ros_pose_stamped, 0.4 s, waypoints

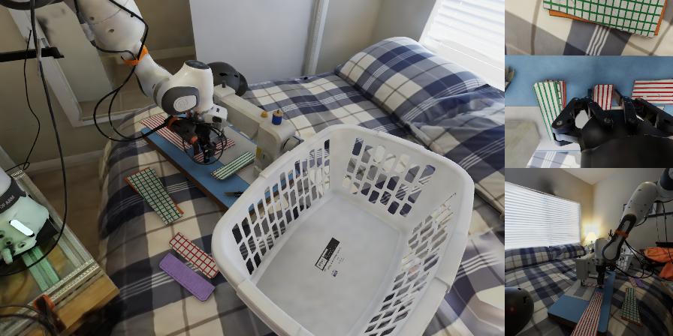R 534 -105 72, -7 4 -100, 6 100 4, 52. Camera 91 -713 732, 55 45 -70, 65 -76 2
pose: {position: {x: 0.5338, y: -0.1046, z: 0.0725}, orientation: {x: -0.030, y: -0.999, z: -0.021, w: 0.035}}
gripper: {position: 0.0521}

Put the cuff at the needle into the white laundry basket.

pose: {position: {x: 0.5307, y: -0.1057, z: 0.0888}, orientation: {x: -0.033, y: -0.999, z: -0.020, w: 0.035}}
gripper: {position: 0.0359}
